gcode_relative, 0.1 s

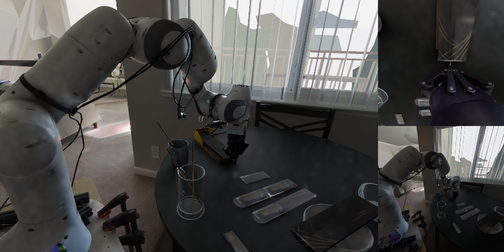R 691 80 33, 2 1 -100, 99 -12 2, 0. Camera 52 -504 562, 51 76 -39, 83 -56 1

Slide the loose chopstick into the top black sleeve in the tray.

G91 G1 X0.6 Y2.5 Z0.1 A0.0 B0.0 C0.0 S0.0
